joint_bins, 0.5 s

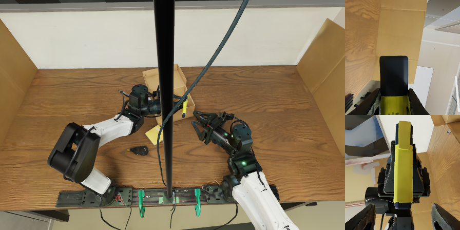R joints 16 24 17 5 -30 96, 221 -102 262, 70 71 -4, -12 7 -99, 52. L joints -31 86 45 33 45 -90, 305 -61 253, 26 -96 -11, 13 -8 99, 24. Camera -190 -2 907, 55 -2 -83, -2 -100 1

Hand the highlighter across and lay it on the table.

145 174 139 169 138 133 133 128 128 128 127 128 128 51
